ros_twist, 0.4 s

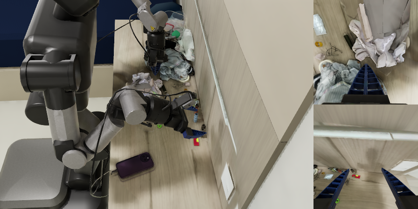R 444 -216 261, 83 13 -54, 15 -99 -1, 102. L 315 277 40, -4 -24 -97, -98 19 -1, 0. Camera 255 -863 1149, 4 64 -77, 100 -6 0

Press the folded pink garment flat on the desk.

right_twist: {linear: {x: 0.000, y: 0.000, z: 0.000}, angular: {x: 0.00, y: 0.00, z: 0.00}}
right_gripper: {position: 0.102}
left_twist: {linear: {x: -0.017, y: -0.007, z: -0.024}, angular: {x: 0.00, y: 0.00, z: 0.00}}
left_gripper: {position: 0.000}
